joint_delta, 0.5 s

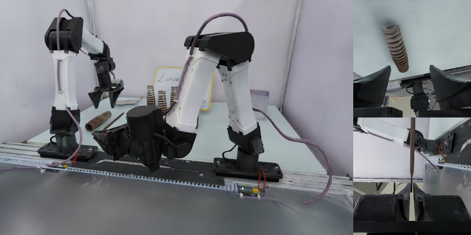R joints 128 108 39 64 75 91, -117 102 154, 61 79 -3, 5 -7 -100, 4. L joints 3 105 80 -67 7 11, 295 307 94, -1 -13 -99, -13 -98 13, 82. Camera -598 -197 403, 92 17 -36, 18 -98 0

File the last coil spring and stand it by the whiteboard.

R500500500500500500496 L512574564389431438501
